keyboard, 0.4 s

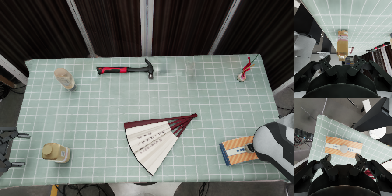R 415 754 144, -2 100 0, -91 -2 -41, 85. L -425 729 113, 85 53 2, -2 0 100, 85. Camera 890, 0 92 39, 100 0 0

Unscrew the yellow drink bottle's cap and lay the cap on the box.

R> r8
